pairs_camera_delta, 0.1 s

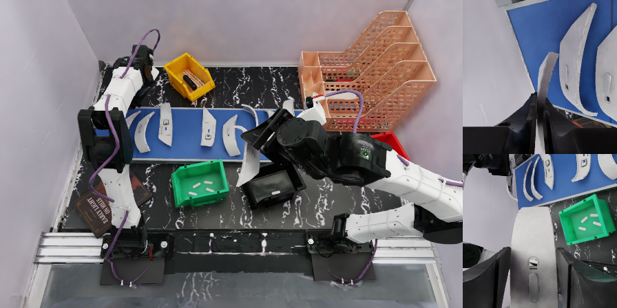R 54 -33 688, -46 -42 78, 65 44 62, 45. L -359 -164 1004, -52 12 85, 77 50 40, 3. Camera 946, 1 -49 -87

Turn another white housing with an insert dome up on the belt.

R: position x=+0 y=+0 z=+0 rotation rx=+0.0 ry=+0.1 rz=+0.0 grip=-45 | L: position x=-47 y=-9 z=-13 rotation rx=+1.6 ry=-7.6 rz=+4.8 grip=-3
